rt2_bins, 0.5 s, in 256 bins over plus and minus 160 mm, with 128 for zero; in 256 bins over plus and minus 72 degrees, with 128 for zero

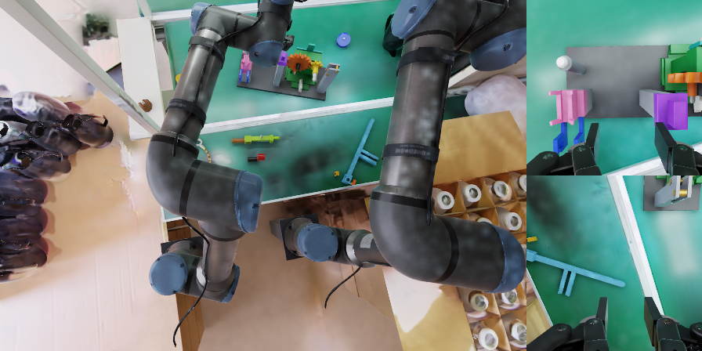R 459 -546 378, 0 1 -100, 95 -31 0, 33. L 675 -203 230, 20 -7 -98, -31 -95 0, 50. Camera 140 -14 994, 13 -11 -99, -18 -98 8

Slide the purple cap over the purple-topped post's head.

0 128 128 128 128 128 128 158 113 100 128 127 124 128 102
